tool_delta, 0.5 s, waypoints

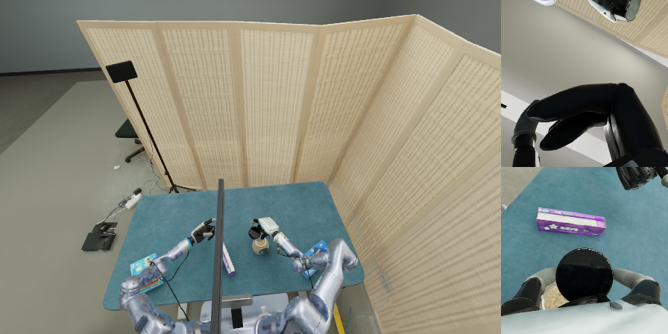R 6 1052 508, -67 74 -10, -41 -25 88, 62, tips 3 89 122, -9 143 136, -17 81 89, -32 82 77, -48 77 69. L -205 1007 517, 76 -65 4, 25 35 91, 89, tips 15 75 133, 26 155 141, 39 79 103, 47 80 80, 66 76 77. Camera 1246, -1 73 69, 100 2 0

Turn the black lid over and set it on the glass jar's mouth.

R463476507517474508482t500500500 L485492480500500500505t500500500i500500500
